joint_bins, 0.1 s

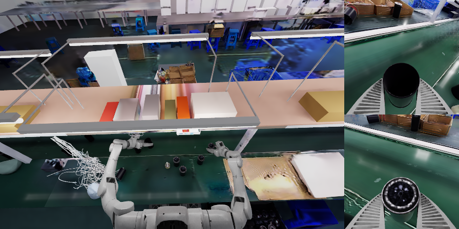R joints -68 -38 13 -106 2 -59 52, 589 -365 103, 63 30 -72, 44 -90 0, 73. L joints 38 45 18 -79 -24 53 -58, 644 233 135, 42 -62 -66, -63 -72 28, 73. Camera -46 -21 1320, 66 1 -75, -2 -100 -3

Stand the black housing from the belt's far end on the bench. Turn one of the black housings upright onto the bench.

122 129 132 122 129 127 128 70 128 128 128 128 128 128 128 68
